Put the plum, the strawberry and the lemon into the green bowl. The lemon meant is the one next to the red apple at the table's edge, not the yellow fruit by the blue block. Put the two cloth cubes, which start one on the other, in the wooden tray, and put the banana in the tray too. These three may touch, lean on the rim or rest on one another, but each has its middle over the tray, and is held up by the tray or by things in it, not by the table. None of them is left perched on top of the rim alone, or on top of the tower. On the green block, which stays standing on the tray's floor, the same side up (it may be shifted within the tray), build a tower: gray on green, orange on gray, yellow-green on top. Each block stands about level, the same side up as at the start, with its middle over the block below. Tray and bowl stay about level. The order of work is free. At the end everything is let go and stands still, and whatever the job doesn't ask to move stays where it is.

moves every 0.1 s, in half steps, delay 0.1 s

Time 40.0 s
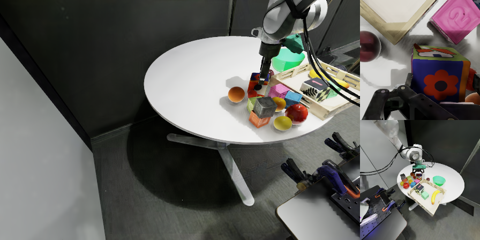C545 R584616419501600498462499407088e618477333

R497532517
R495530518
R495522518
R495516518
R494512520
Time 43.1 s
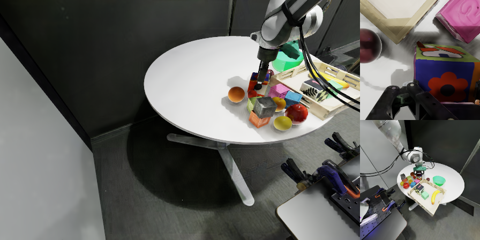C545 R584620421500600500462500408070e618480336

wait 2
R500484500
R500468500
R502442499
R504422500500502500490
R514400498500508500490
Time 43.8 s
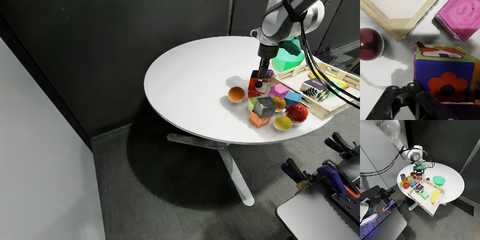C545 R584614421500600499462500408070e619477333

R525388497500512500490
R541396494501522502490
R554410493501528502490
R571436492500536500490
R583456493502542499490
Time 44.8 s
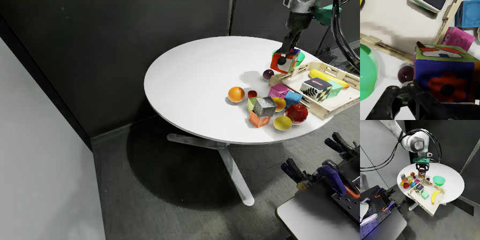C545 R607593422501600498430499429070e627466324

R563530504504538500490
R566544509504538500490
R565556512506538499490
R560562516506536499490
R551572516506530499490
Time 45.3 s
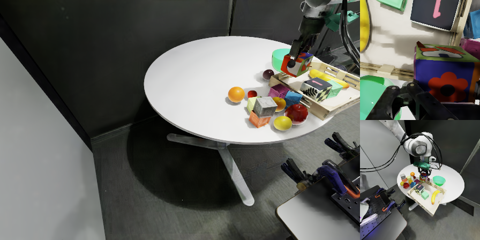C545 R620599421500600498415499447070e630467326

R541574517504524500490
R532570516504520500490
R521562517506514499490
R513554518506510499490
R507546519506506499490
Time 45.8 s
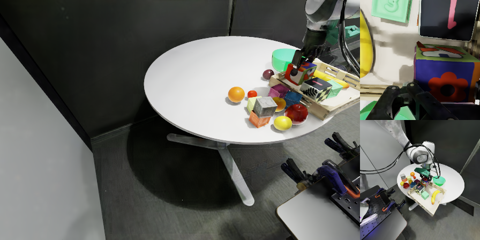C545 R626610421500600497410499456070e631471330

R504540518506504499490
R503530521506504499490
R503528521506504499490
R503526521506502499490
R503524521506502499490
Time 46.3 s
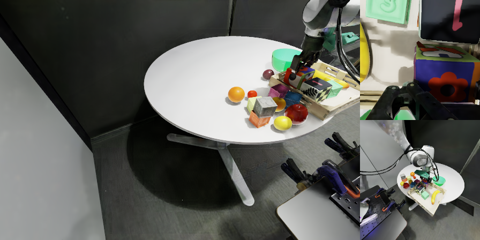C545 R626614421500600498410499457070e630473332

R501526522506502499490
R501526522506502499490
R501524522
R500524520
R501520522
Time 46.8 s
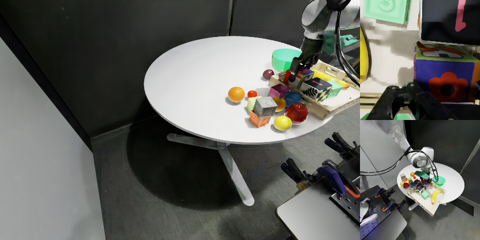C545 R626616421500600498410499457070e630474333

R501516522
R499514522
R499512522
R499512522
R499512518
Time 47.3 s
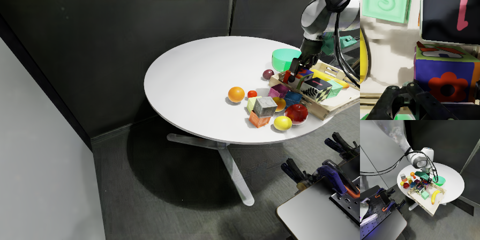C545 R626617422500600499410499457070e630474334

R501510513
R501506506
hold
hold
hold
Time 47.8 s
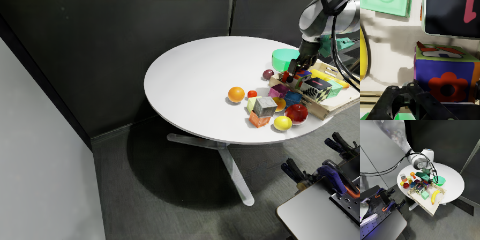C545 R626619424500600500409500458070e630476335

hold
hold
hold
hold
hold
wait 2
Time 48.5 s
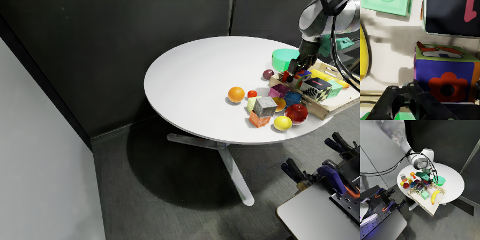C545 R626618424500600501409500458070e630476335

hold
R501498497498500501518
R501498497498500501518
R501498497498500501518
R501498497498500501512
hold
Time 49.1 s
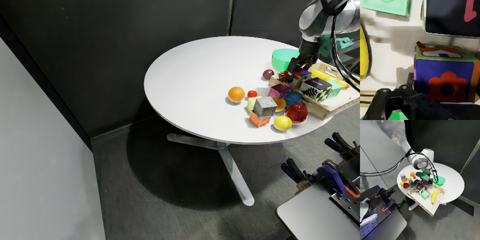C545 R626618424500600501409500458088e630476335

hold
hold
hold
hold
hold
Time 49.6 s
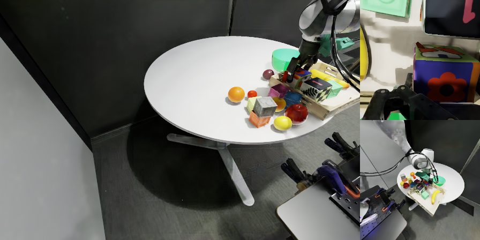C545 R626618423500600500409500458088e630476335

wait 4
R498486501
R498472501
R498450501
R498432501
R494422492502496499500
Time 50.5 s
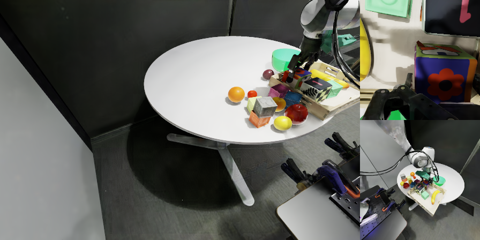C545 R626613424499600500409499458088e630473332

R492420482501492497500
R480436456501480497500
R469452433500468496500
R460472413500460496500
R453484403500454496500
